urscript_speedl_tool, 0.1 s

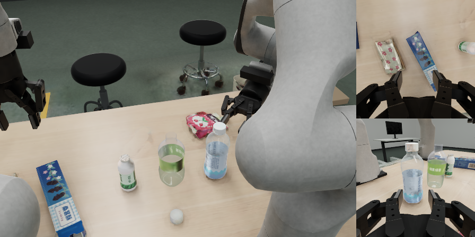R 151 539 657, -55 23 -80, -82 2 57, 44. L -317 385 481, 0 100 0, 100 0 8, 52. Camera 629, 0 62 79, 100 0 0

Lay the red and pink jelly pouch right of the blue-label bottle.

speedl(in_tool([-0.071, 0.063, -0.107, -0.40, -1.14, 0.13]), a=5) # right
rq_move(128) # right
speedl(in_tool([0.000, 0.000, 0.000, 0.00, 0.00, 0.00]), a=5) # left
rq_move(100) # left
